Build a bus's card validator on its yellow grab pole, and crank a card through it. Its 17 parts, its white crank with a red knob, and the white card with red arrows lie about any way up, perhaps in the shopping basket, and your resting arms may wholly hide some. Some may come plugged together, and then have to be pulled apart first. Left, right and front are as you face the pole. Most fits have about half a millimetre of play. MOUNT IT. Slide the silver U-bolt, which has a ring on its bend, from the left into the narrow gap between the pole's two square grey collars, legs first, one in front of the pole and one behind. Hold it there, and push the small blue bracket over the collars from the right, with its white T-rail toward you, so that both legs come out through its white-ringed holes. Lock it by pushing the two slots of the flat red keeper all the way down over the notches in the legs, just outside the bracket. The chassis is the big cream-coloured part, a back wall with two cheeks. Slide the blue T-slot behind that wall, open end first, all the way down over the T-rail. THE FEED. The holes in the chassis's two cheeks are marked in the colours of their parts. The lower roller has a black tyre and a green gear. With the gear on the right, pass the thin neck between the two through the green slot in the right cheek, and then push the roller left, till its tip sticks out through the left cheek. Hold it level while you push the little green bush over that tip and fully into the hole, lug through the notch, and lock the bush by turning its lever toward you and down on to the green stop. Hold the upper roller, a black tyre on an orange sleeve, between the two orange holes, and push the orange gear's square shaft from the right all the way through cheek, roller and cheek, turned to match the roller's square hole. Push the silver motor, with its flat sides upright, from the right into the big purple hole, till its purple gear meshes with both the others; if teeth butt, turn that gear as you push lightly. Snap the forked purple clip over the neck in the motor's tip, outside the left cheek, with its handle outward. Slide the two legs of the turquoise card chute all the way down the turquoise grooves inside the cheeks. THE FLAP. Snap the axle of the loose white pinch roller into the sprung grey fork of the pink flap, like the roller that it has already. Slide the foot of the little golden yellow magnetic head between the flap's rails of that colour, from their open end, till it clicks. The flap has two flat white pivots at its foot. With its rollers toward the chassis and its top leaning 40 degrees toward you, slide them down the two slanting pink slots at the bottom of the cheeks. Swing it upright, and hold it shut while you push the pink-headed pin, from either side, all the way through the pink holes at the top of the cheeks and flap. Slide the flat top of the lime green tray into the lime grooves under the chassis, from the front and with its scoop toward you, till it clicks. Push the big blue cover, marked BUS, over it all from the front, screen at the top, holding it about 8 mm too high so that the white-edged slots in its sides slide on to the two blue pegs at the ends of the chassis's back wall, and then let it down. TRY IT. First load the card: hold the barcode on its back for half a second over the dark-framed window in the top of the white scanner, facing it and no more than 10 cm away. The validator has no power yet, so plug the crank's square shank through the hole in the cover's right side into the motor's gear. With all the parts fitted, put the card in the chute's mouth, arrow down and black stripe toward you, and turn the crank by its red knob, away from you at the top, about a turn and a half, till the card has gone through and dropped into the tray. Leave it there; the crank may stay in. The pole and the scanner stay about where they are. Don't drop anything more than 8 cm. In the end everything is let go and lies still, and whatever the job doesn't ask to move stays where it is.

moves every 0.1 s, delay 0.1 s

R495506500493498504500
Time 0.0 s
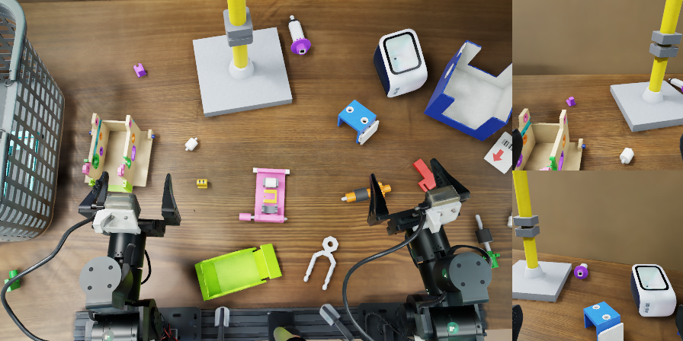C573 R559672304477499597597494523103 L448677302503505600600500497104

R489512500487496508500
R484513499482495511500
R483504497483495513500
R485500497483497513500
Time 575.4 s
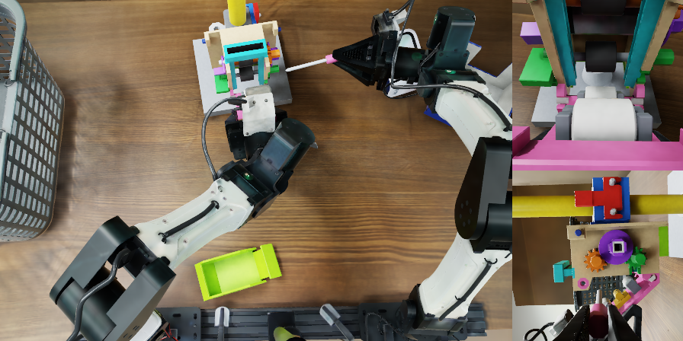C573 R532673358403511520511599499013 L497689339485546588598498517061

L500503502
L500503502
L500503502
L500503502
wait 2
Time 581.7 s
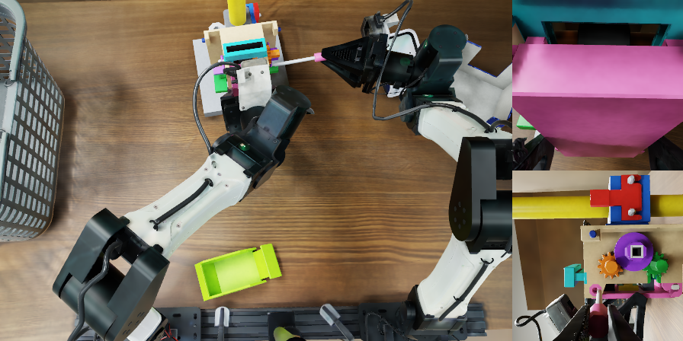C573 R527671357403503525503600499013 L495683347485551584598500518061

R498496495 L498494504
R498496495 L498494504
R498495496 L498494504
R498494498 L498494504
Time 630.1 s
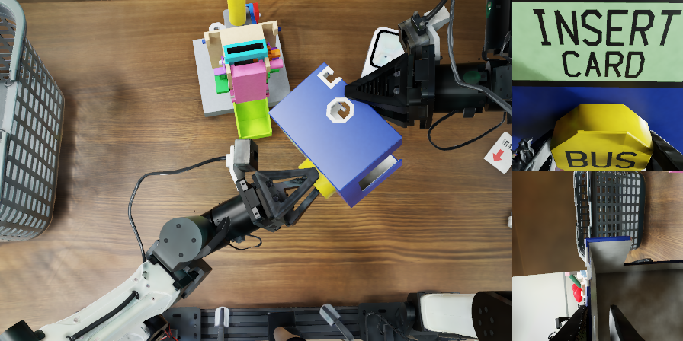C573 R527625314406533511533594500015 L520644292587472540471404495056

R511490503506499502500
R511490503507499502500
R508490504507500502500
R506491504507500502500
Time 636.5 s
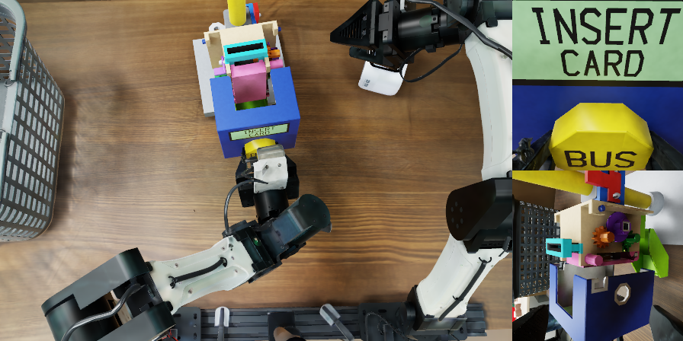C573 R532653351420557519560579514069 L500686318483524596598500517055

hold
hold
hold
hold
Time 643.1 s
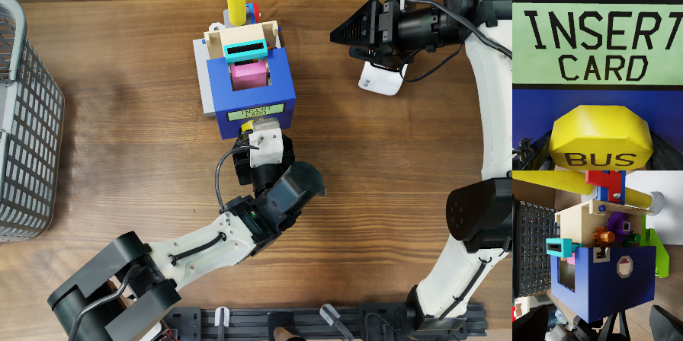C573 R532653351420557519560579514069 L499687328483531594598499518056

L501500497
L500501498
hold
L499501499
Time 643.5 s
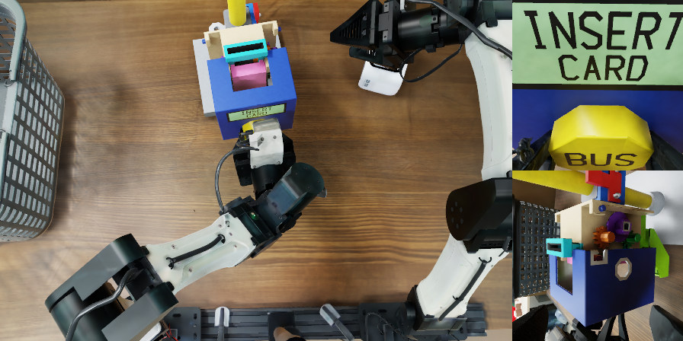C573 R532653351420557519560579514069 L500686327484531594598498517056

hold
L499501499
L498501499
L498501499
L498501499
L498501499
L498501500
hold
L499501501499499501490
L499501501
L500500503
L502498505
L502498506
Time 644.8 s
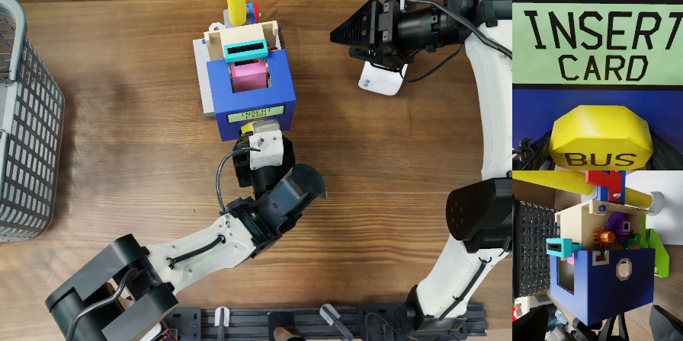C573 R532653351420557518560579514069 L499687327483531593598499518056

L502498507
L503498507
L503498508
L503498509
L503498508
L503499508
L503499508
L503499508
L503499508
L504500507
L503501505
L502501502
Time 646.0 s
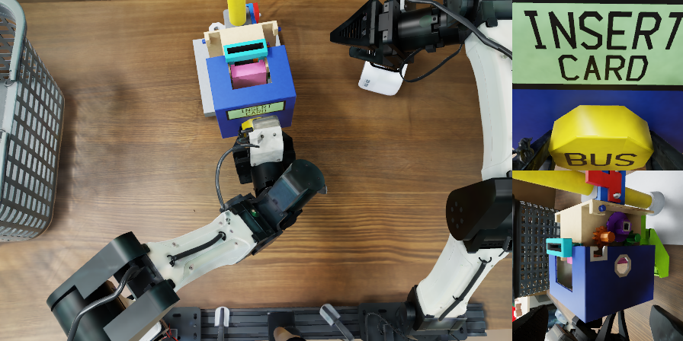C573 R532653351420557518560579514069 L499686329483531593598499519056

L502501501
L502501500
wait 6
L501501501
L500501502
L500500503
L500500504
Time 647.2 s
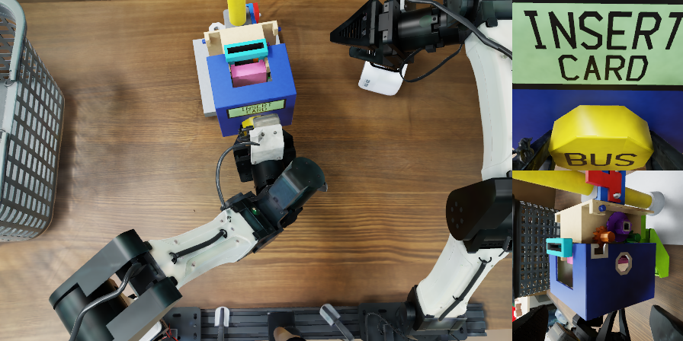C573 R532653351420557518560579514069 L499687330483531593598499519056

L500500505
L500500505
L500499505
L500499505
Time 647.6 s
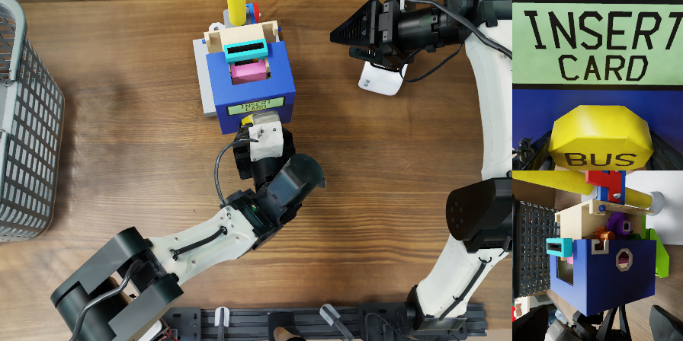C573 R532653351420557518560579514069 L499687331483531593598499519056

L500499505
L500500505
L500500504
L500500502
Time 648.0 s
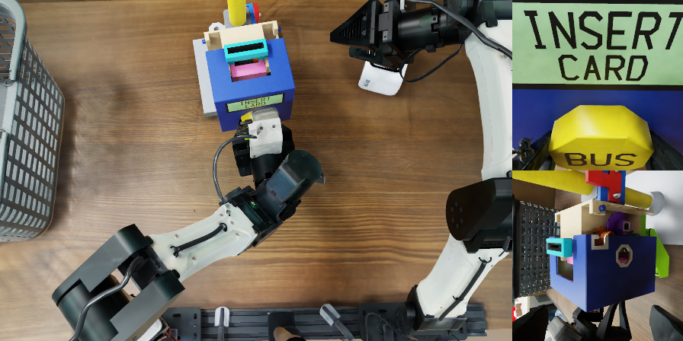C573 R532653351420557518560579514069 L499687333483531593598499519056

hold
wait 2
L500499502
L500499504
L500499505
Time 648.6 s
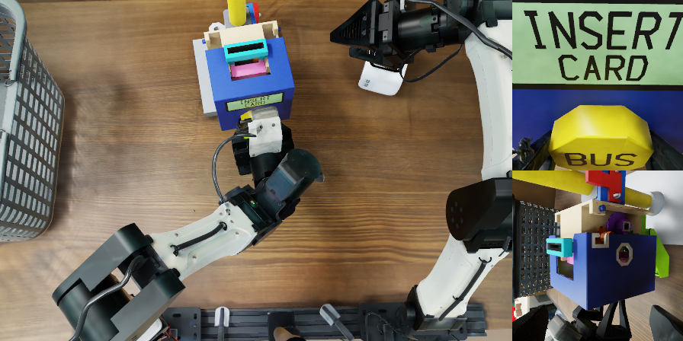C573 R532653351420557518560579514069 L498687333483531593598499518056

L500500505
L500500505
L499500506
L499499507
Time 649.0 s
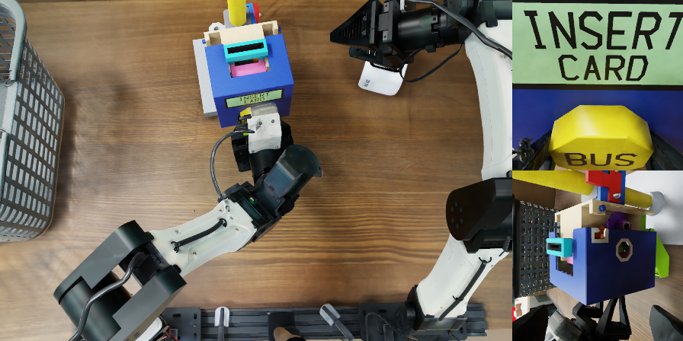C573 R532653351420557518560579514069 L498686335483531593598499519056

L499500507
L499500508
L499500507
L500500505
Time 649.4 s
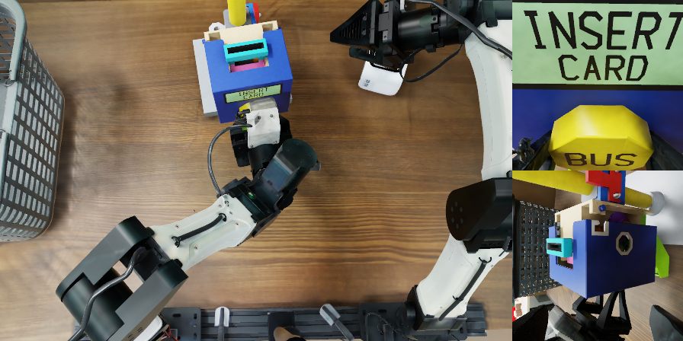C573 R532653351420557518560579514069 L498686337483531593598499518056

L501500502
L501500501
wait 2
L500499501
L499499502
L499499503
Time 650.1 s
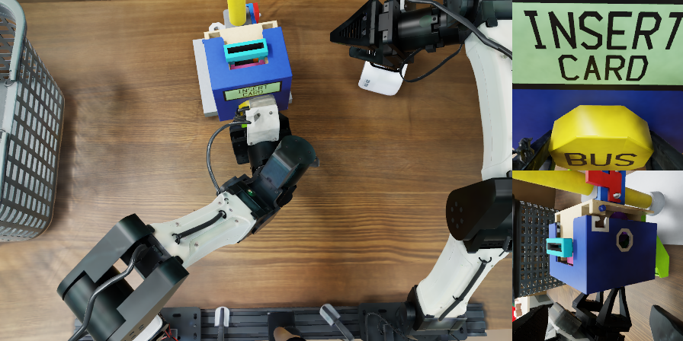C573 R532653351420557518560579514069 L498686338483531593598499519056

L499499503
L500500503
L500500503
L499500503
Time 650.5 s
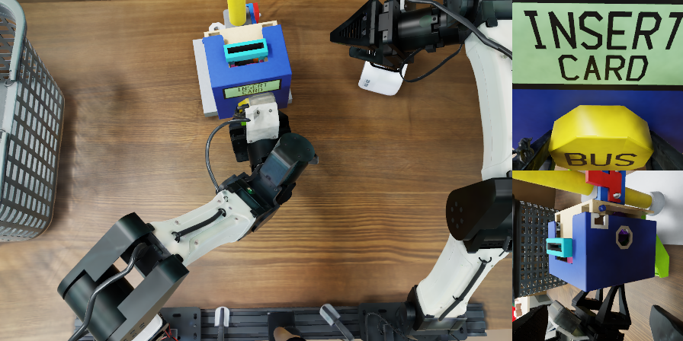C573 R532653351420557518560579514069 L497686339483531593598499519056

L499500503
L499500503
L499500503
L500500503
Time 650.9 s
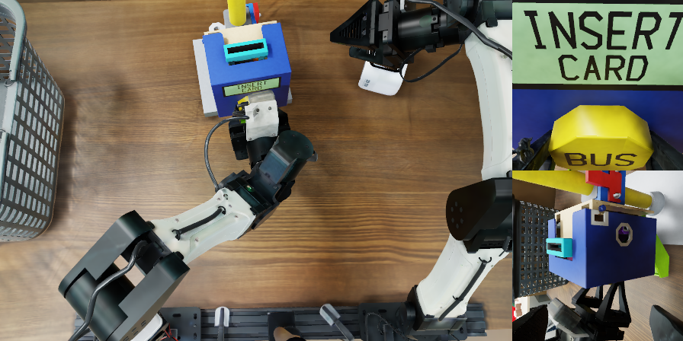C573 R532653351420557518560579514069 L497686340483531593598499518056

L500500504
L500500503
hold
hold
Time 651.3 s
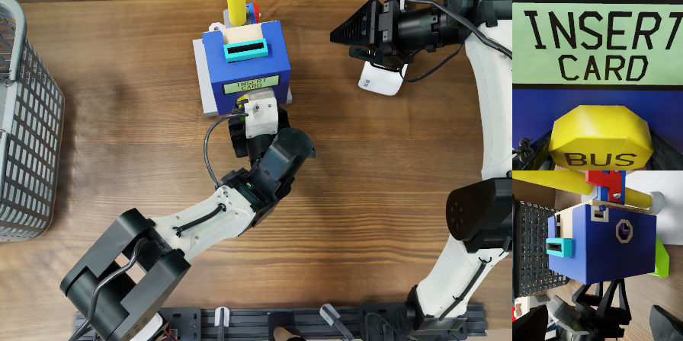C573 R532653351420557518560579514069 L497686341483531593598499519056

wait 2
L500500501499500500490
L499500502
L500500503
L500500503
L499499503
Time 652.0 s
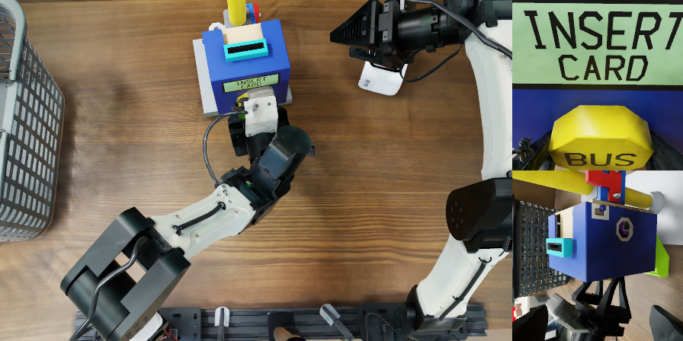C573 R532653351420557518560579514069 L497686342483532593598499519056

L499499502
L500499502
L499500503
L499499503
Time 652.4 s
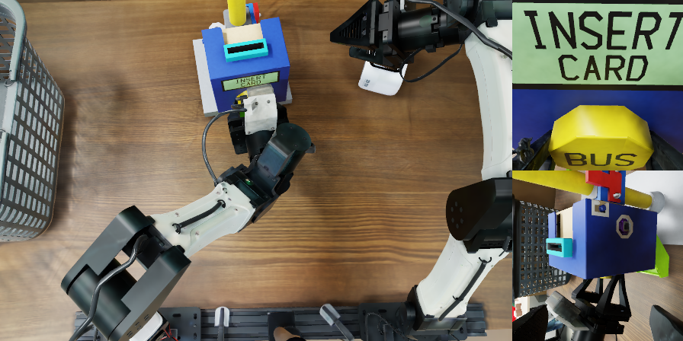C573 R532653351420557518560579514069 L497686343483532593598499519056

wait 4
L500501501
L500502500
L501503500
L501504499
L501506499
L501507499
L501509499
